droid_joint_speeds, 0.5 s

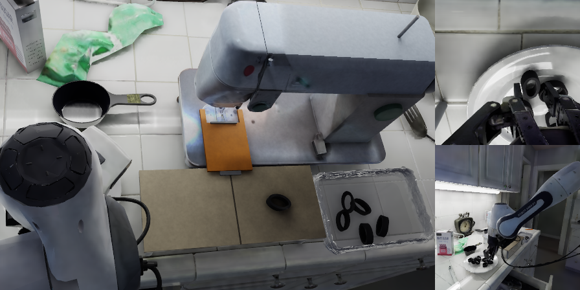R joints 42 33 -23 -103 14 142 11, 652 234 43, 17 1 -99, -4 100 0, 31. Camera 457 198 709, 41 -27 -87, -12 -96 25

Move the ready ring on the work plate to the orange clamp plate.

[-0.01, 0.00, 0.01, 0.00, -0.01, 0.00, 0.01, 0.65]
